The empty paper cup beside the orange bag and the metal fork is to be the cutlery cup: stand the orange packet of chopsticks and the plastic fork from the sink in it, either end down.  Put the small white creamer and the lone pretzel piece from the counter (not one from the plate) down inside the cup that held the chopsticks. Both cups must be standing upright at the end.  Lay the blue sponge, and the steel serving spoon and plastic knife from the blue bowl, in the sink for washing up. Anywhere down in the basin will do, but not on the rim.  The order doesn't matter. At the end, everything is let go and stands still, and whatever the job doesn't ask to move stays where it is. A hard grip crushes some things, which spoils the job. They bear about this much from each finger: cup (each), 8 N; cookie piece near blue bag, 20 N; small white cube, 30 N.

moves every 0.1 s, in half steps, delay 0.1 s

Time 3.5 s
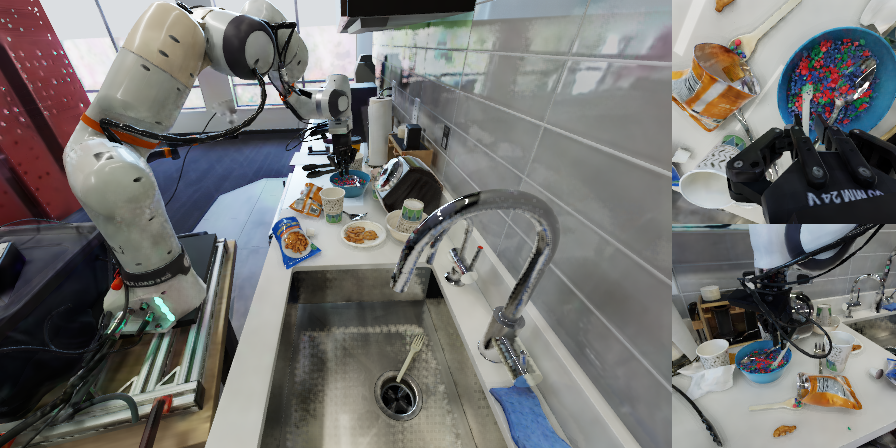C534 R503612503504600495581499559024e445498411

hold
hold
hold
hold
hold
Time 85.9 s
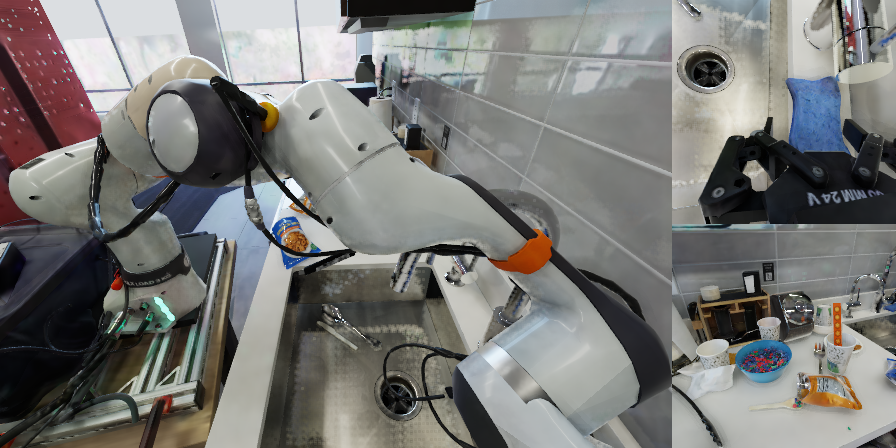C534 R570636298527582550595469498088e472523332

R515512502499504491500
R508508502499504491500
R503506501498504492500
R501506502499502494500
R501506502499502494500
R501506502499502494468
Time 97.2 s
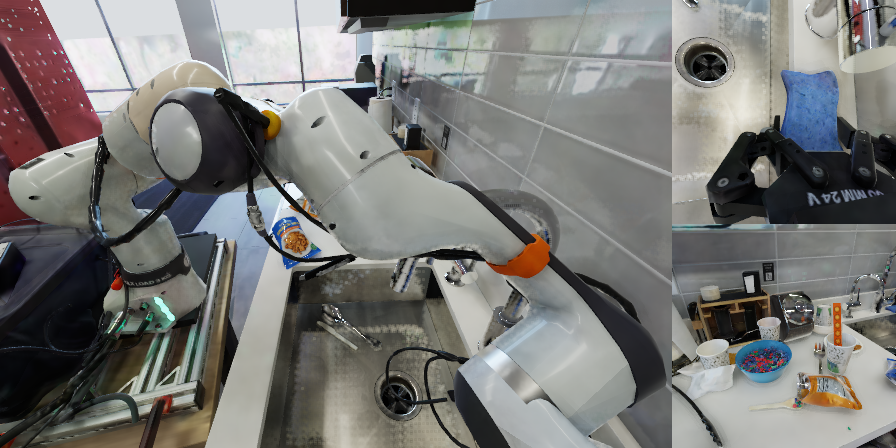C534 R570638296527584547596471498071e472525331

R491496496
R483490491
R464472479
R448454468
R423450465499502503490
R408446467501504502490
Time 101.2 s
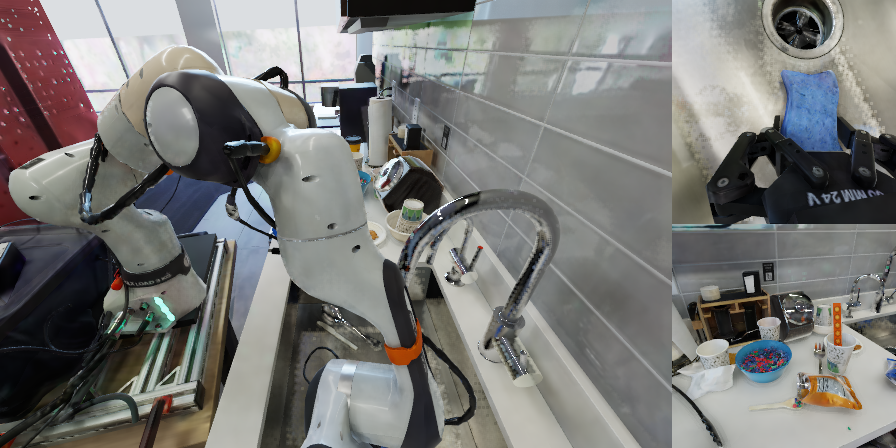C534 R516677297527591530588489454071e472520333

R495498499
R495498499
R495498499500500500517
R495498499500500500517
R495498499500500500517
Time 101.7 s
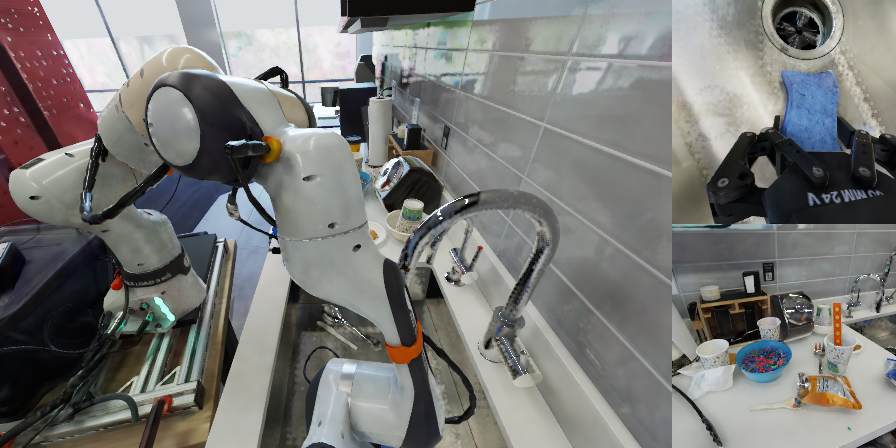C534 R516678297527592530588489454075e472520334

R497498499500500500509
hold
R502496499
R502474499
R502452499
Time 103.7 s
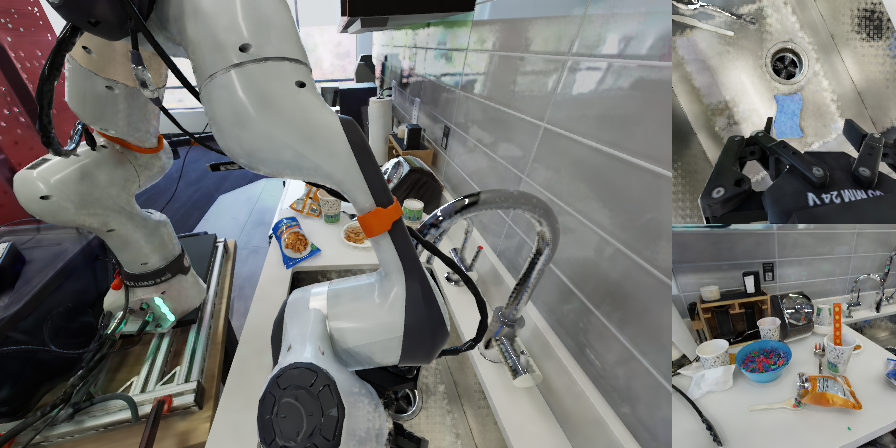C534 R515636297527592530588489454088e456488343

R503494501
R503496501
hold
hold
hold
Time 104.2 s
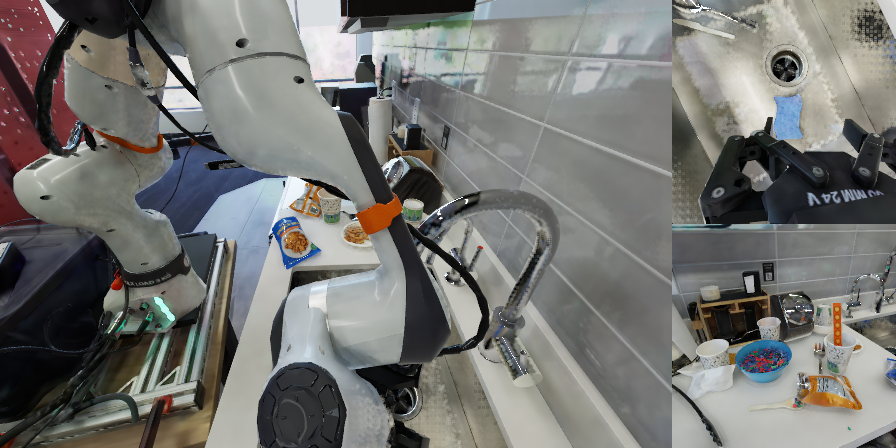C534 R515635297527591531588489454088e456487343

hold
hold
hold
hold
hold
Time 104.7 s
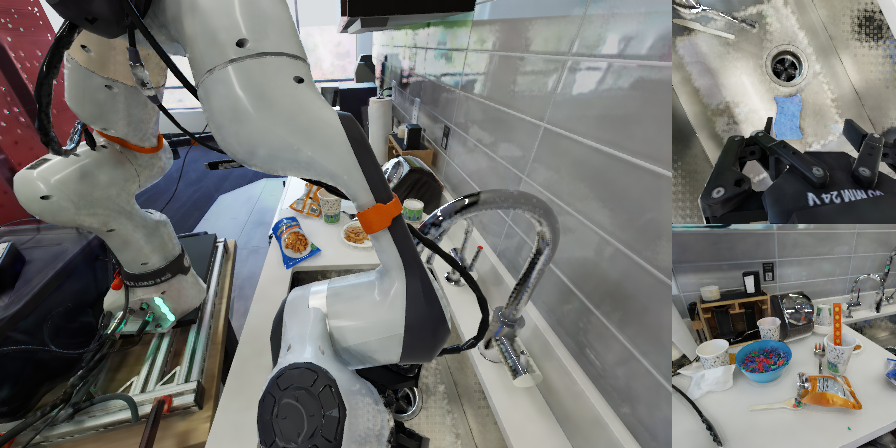C534 R515635297527591531588489454088e456487343

hold
hold
hold
hold
hold
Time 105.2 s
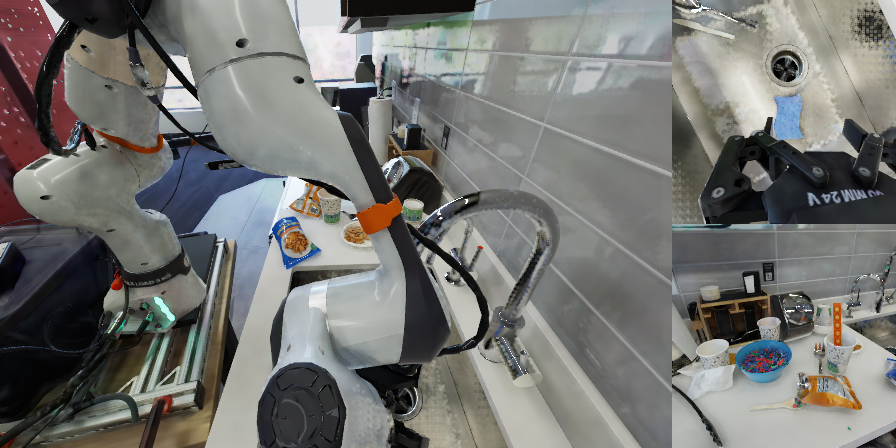C534 R515635297527591531588489454088e456487343

done
